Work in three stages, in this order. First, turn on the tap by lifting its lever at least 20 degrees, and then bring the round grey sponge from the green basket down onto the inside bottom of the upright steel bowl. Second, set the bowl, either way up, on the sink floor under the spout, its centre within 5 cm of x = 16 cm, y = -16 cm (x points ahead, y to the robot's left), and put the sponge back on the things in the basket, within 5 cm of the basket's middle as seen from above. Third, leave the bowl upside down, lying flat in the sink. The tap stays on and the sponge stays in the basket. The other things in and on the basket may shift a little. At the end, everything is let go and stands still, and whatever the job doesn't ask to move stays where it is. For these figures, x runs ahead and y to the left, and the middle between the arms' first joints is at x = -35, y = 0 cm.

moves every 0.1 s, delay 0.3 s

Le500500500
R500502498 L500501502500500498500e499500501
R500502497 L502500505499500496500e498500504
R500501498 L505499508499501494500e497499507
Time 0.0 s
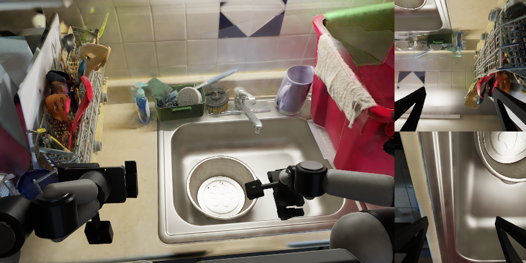C550 R560709355500600502491498600089e619622306 L456636339496562579400499496089e421656251

R499501498 L507497509499501492500e496499509
R499501498 L509496511498502490500e496498510
L511496513498502489500e495497512
L513494515498503487500e495497513
L515492516498503486500e494496515
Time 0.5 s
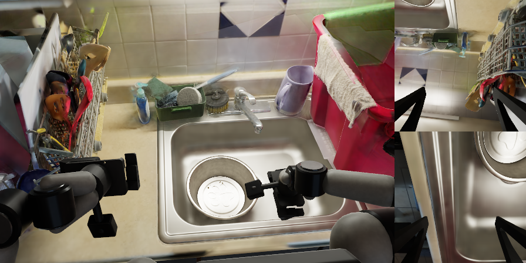C550 R560709355500600502491498600089e619622306 L458636342504563577401510497089e420655254

L516491517497503485500e494495516
L518490518497503485500e494493517
L519489518496503484500e494492518
L520487519496502484500e494491519
L522485519495502483500e494489520
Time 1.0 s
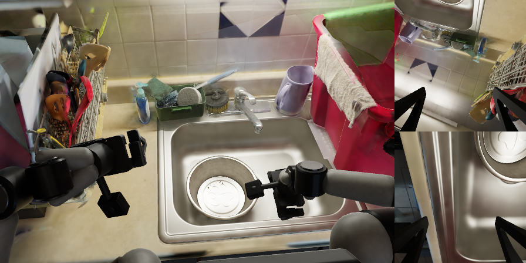C550 R560709355500600502491498600089e619622306 L464632350525564573407536500089e417653261

L523484519495502483500e495487520
L523484520494502483500e495486520
L524485520494502484500e496485520
L524485519494501484500e496484519
L524484518494500485500e497482517
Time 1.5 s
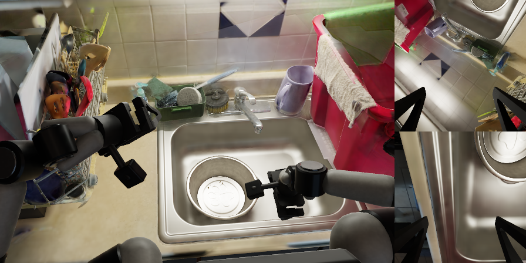C550 R560709355500600502492498600089e619622306 L474626361547559565423564497089e415648270

L524486519492499485500e498481517
L524489518492498486500e499480516
L523490517492497488500e500480514
L522493516492497489500e500479513
L520495515492496490500e501479511
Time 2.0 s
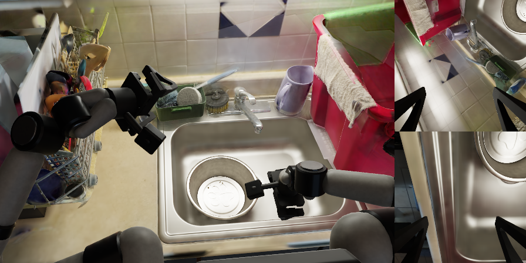C550 R560709355500600502492498600089e619622306 L485620372563551558447583485089e413640279

L519498514492495491500e502479509
L518501512492494492500e503479508
L517504510492493493500e503479506
L515507508492493495500e504479505
L513510507492493496500e504479503
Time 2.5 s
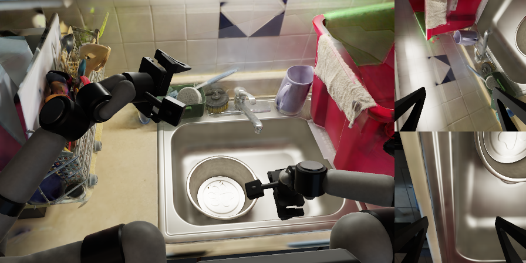C550 R560709355500600502492498600089e619622306 L494619381569547555467588465089e414631285

L510511505493492497500e504480502
L507512504493492499500e505481500
L505514502493492500500e505482499
L503514501494491500500e505484498
L501514500496491500500e504485497
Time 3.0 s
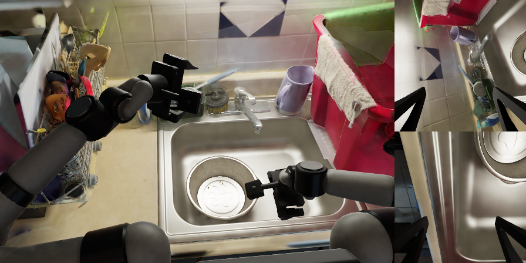C550 R560709355500600502492498600089e619622306 L498626386565550557482583447089e416621286

L500516497496492501500e504486496
L499516495496493502500e504488496
L498513495496494503500e504489496
L498512495497495502500e504490496
L498511496498495502500e503491496
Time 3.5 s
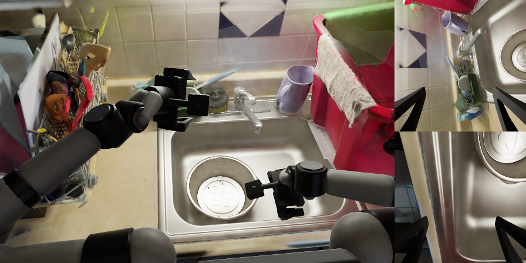C550 R560709355500600502492498600089e619622306 L498636387556557560493576435089e418614285

L497509496498495502500e503493497
L497507496499496502500e502495497
L500504497e502496498
L502504496499500501500e501498499
L502500498e501499500
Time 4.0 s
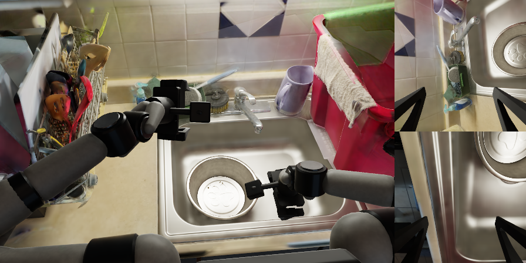C550 R560709355500600502492498600089e619622306 L495643385547562562498571430089e419610284

L502499499
L503499499
L502500499
L502501498
L502501499
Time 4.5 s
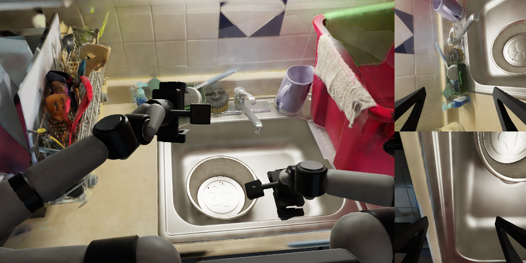C550 R560709355500600502492498600089e619622306 L495644385546563563498571430089e420609283

hold
R503498500501494501500 L510506509500499500500
R506496499502488501500 L519513519
R509496498501489500500 L520514517
R509496499501489500500 L519516518499499499500e510511528
R508495500502486501500e499478485 L519518523e513510530
R509496499501490501500e498479488 L518510520
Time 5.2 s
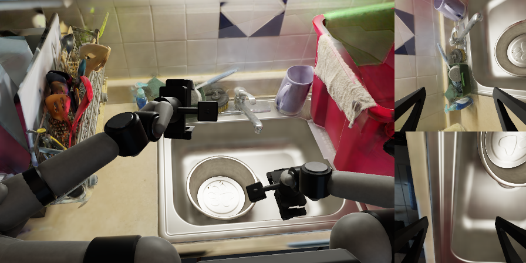C550 R560708355499600503482497598089e620619304 L499645389545563564498572431089e421613290

R511493505503491500500 L521504519503500499500
R509492506504487501500 L519511523
R509495502502490501500 L517514519500498499500
R512497500501490500500 L520513518
R511496500502487500500 L521516522500498499500
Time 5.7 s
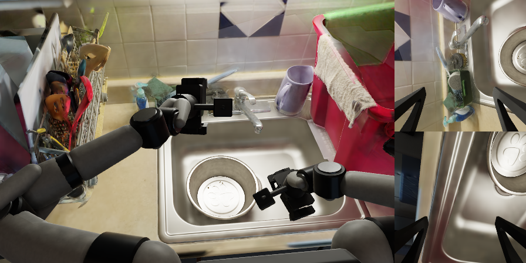C550 R562706353496600504461494592089e620612298 L507652398543563565499572430089e426619303

R511496501502490500500 L516516519
R512497500502490500500e497488490 L521517516
R511496500502487501500e497488490 L521516522500499499500
R509493504503490500500 L516516519
R506492507504489501500 L521517516499499499500
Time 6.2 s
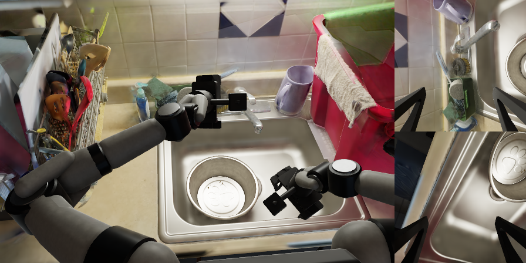C550 R565704353493600505444491582089e621609292 L516658408542563566501572431089e434626315

R509494502503487501500 L521517522
R511496502502490501500 L517516519500498499500
R510495503502490501500 L521517516
R510494502503487501500 L522518521500499499500
R509495502503490500500 L518516517
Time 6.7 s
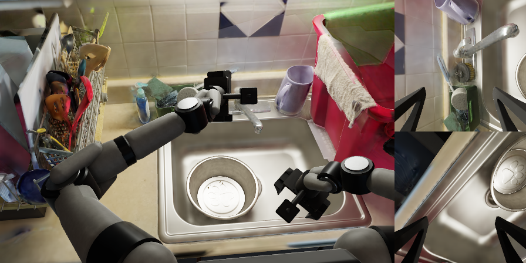C550 R567703352489599506427488568089e620606289 L524664419540562567504572431089e444632324

R510495502502491500500 L521514515500500498500
R508495502502489501500 L520513518
R510495503502490501500 L518515517500499499500
R507497502502494500500 L513509509
R506497502502495500500 L511505508
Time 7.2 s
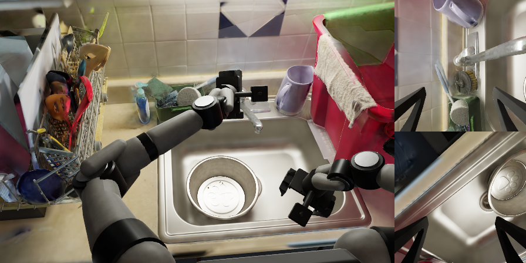C550 R570701352486599506416485552089e620604287 L533670428539562568505572431089e454636330

R505497500501495501500 L509506510
R507496501501495500500 L508508510500499499500
R507497502501496500500 L509507507
R505497502501497500500 L507505506
R505498502501497500500 L505505505
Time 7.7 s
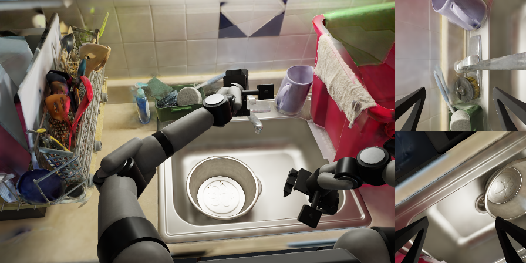C550 R571700351484599506410483541089e620604286 L538674433539562568506572431089e463639333

R505498501 L504506504
R505498502501498500500 L504506504
R505498502 L504504504501499499500
R505498502501498500500 L504504505
R505499501 L503504503
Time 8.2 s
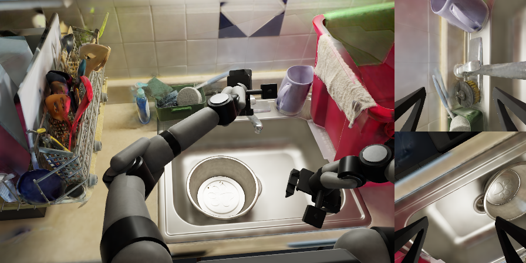C550 R572699351483598506408482536089e620604286 L541676435539562568506572431089e467640334

R505499501 L500504502
R504499501 L499503501
R504499501 L499503501
R503499501 L499503501
L499503501
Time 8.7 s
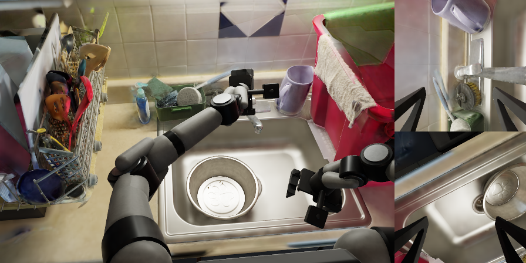C550 R573699351483598506408482534089e620604286 L542677436538562569507573432089e469640335

L500502501
hold
hold
hold
hold
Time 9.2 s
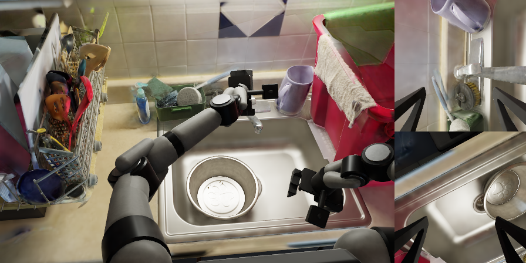C550 R573699352483598507408482534089e620604286 L542677437538561569507573432089e469641335

hold
L506512507
L512523514
L514526512
L516521510
L516515514
L514514514
L515514511
